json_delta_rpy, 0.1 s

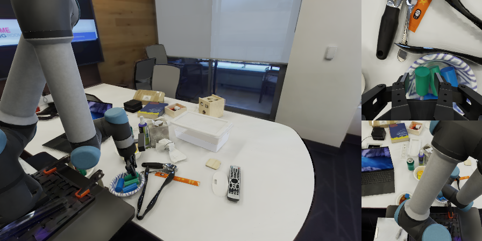R 372 -110 77, 12 0 -99, -75 -65 -9, 42. Camera -52 -639 641, 75 48 -45, 52 -85 -4

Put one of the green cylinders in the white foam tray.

{"arm": {"position": {"x": 0.2, "y": -0.3, "z": -1.5}}}
